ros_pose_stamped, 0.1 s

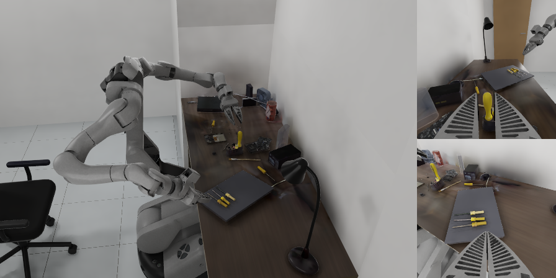R 287 -401 141, 66 35 -67, 47 -88 0, 0. L 527 146 169, 15 -94 -31, -99 -14 -6, 32. Camera 122 -1543 1239, 12 82 -56, 99 -14 0
right_pose: {position: {x: 0.2872, y: -0.4012, z: 0.1413}, orientation: {x: -0.886, y: -0.221, z: -0.395, w: 0.097}}
right_gripper: {position: 0.0000}
left_pose: {position: {x: 0.5266, y: 0.1462, z: 0.1690}, orientation: {x: 0.600, y: -0.544, z: 0.459, w: 0.364}}
left_gripper: {position: 0.0325}

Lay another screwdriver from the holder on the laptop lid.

right_pose: {position: {x: 0.2873, y: -0.4011, z: 0.1413}, orientation: {x: -0.887, y: -0.220, z: -0.395, w: 0.097}}
left_pose: {position: {x: 0.5210, y: 0.1521, z: 0.1596}, orientation: {x: 0.619, y: -0.521, z: 0.449, w: 0.381}}
left_gripper: {position: 0.0329}
